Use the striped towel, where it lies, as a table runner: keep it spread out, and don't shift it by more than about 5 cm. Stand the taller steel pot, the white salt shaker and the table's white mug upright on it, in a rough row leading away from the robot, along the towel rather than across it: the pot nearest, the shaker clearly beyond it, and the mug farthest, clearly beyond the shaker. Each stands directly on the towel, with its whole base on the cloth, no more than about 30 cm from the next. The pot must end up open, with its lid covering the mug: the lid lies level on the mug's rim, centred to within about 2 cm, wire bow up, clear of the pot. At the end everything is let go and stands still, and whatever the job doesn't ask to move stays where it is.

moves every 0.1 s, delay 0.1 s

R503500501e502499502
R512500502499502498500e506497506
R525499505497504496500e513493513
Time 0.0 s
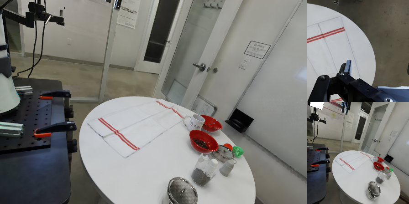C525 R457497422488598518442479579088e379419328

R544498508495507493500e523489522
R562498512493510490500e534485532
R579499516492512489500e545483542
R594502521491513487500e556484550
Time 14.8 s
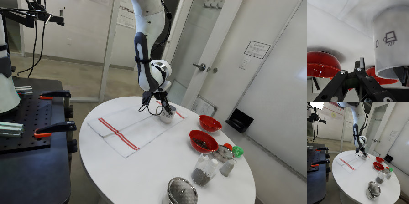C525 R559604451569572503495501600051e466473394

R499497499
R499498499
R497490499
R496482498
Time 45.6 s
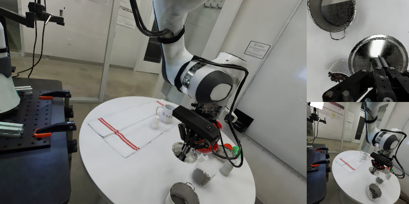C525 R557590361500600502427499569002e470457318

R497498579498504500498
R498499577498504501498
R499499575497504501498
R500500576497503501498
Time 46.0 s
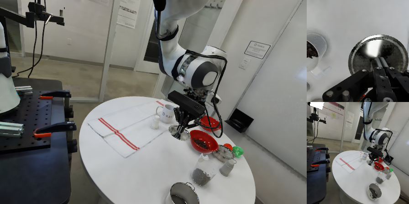C525 R556589388501600503427499569002e474459330

R500500577497503501498
R500500578497504501498
R500500578497504501498
R501501578497504501498
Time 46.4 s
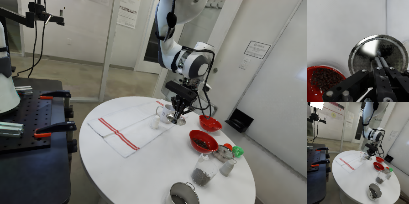C525 R555588413501600502427499568002e478463343

R501501579498504502498
R502502579498504502498
R502502578498505502498
R503503577498505502498
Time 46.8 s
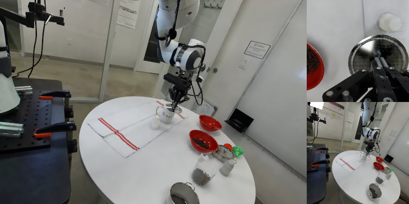C525 R554587439501600502426500568002e480470359

R503514561498505502498
R504524545498505502498
R505529522498505501498
R507530506498505501498
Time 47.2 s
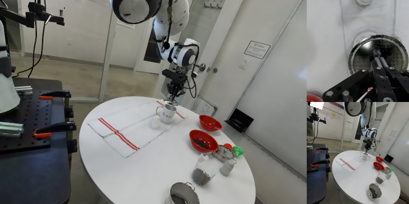C525 R553589459501600502427499568002e479481373

R507525497498504501498
R507519494497503500498
R505511495497502500498
R504505496497501499498
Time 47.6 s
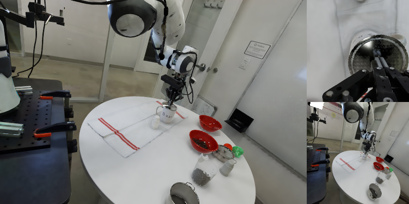C525 R554597460499600502429498570002e479488376

R502502496497501499498
R501502495497501499498
R501502495497501500498
R501502495497501500498
R501502495497501500498
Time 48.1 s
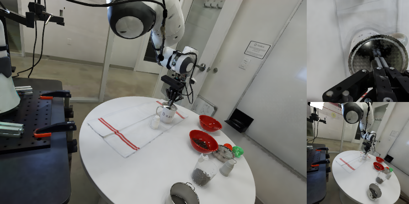C525 R555597460499600502429498570002e478489377

R501502496
R501502496
R500502497
R499501499
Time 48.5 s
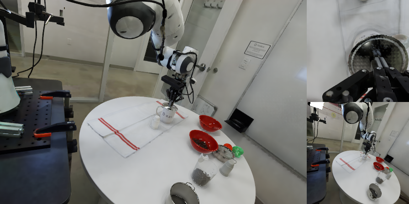C525 R555597459500600500429500570002e478489378

R498501500
R498501500
R498501500
R498501500
R498501500
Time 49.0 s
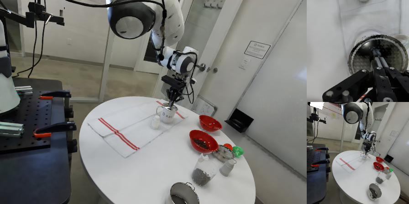C525 R555597459500600500429500571002e478490378

R498501500
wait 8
R499500500500499500514
R499498500500499500514
R499493500500499500512
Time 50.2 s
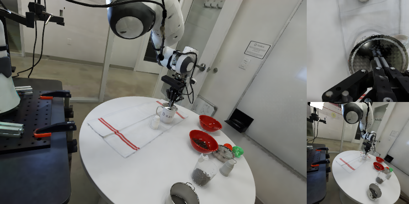C525 R555597459500600500430500571009e478490378

R499489500
R498475495
R499462489
R499463462500500499520
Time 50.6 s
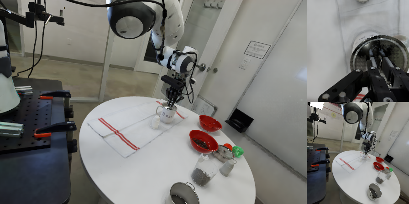C525 R555597459499600500429499571016e478488377

R499468437500500499520
R497478415500500499516
R494485406501499499507
R490489405
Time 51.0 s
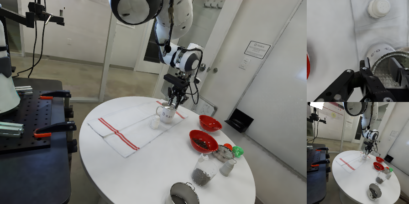C525 R556592443498600499430500572037e480479365

R488489408502498498500
R488488411502497497500
R489487412501496497500
R490487413501496497500
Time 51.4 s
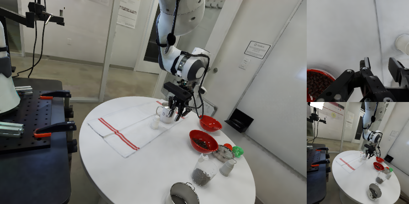C525 R554594415497600499432498573036e480469346

R492487413501496496500
R494487413501496496500
R496488412501496496500
R497488412501496496500
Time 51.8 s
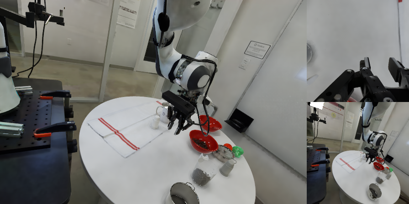C525 R550596388496600499432498573036e476462330

R498489413501496496500
R499489413501496495500
R500489414501496495500
R501489421501496495500
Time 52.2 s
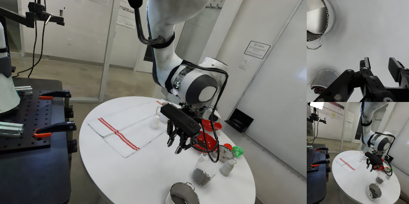C525 R548597361496600499432498573036e470459317

R502489428501496495500
R503488446501496495500
R505488461500495495500
R507487479500495496500
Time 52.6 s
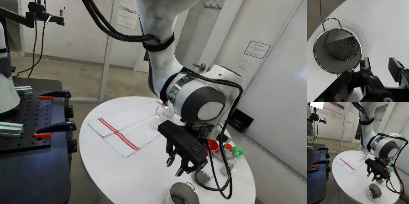C525 R546598340496600500432497573036e465458308

R508486491500496496500
R509485497500496496500
R509485498500496496500
R509485498500497496500
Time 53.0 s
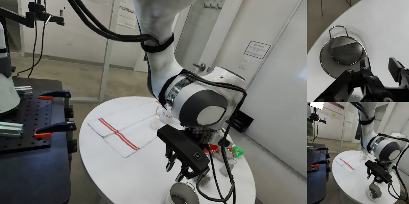C525 R546598336496600500431497573036e463457306

R509485498500497496500
R507487498500497496500
R504490499500498497500
R501495499
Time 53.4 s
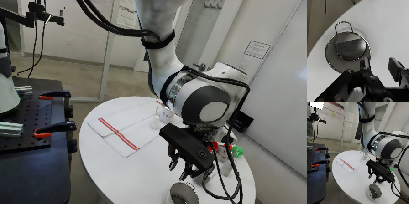C525 R548595336499600500429500571036e463456307

hold
R499502499
R499503499
R500503499
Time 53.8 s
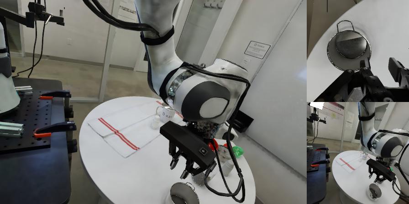C525 R548594336500600500429500570036e462454307

hold
hold
R501501501
R501501502
R501501502
R501501501
R501501501
R501501501
R501501501
R501501501
R501501501
R501501501
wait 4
R503507500
R505515499
R507529499
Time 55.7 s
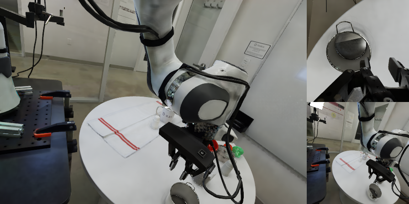C525 R548595336500600500429500571036e463455307

R509541498
R509547497
R508547498
R507539498
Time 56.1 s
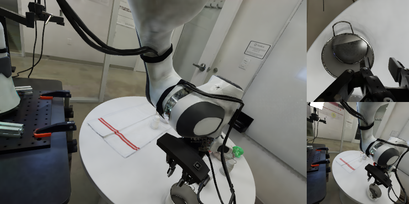C525 R548603336499600502429498571036e465461306

R506531497
R506519496497500499500
R506510496497501499500
R505504496497501499500
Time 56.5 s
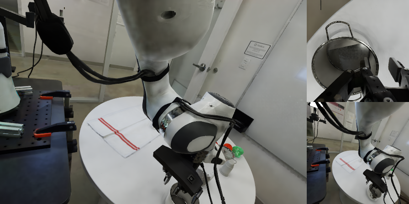C525 R549613336499600503429497570036e469469306

R504502496496500499500
R502502496496500499500
R501502496496500499500
R501502497497501500500
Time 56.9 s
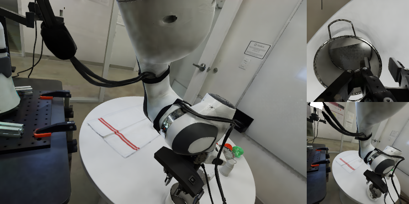C525 R550614336499600503429498570036e469470306

R501500498
hold
R500499498
R499499498
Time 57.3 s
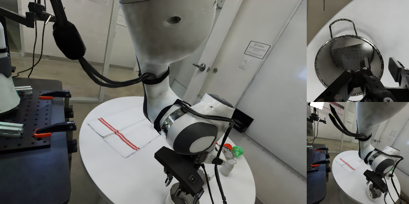C525 R550614336500600500429500571036e470470307

R498499499
R498499499
R498499500
R498499500
R498499500
R498499500
R498499500
R498499500
R498499500
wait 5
R499499500500500500464
R499499500500500500464
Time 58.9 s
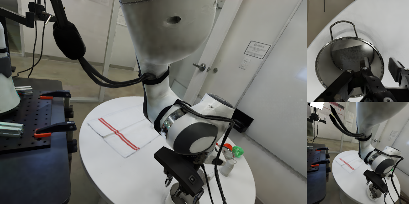C525 R550614335499600500429500571035e470470307

R500499500500500500468
R500499500500500500478
R500499500500500500488
hold
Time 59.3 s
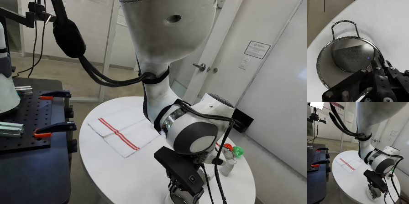C525 R550614335499600500429500571004e470469308

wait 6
R500492500
R500484500
R497474505
R493466509
R489470512
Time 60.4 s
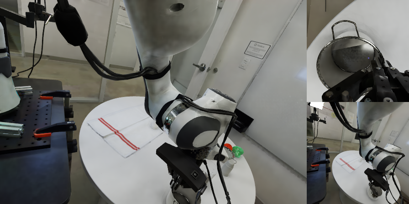C525 R551610336500600499429501570004e469467308

R487477514
R489487510
R492494506
R495498502
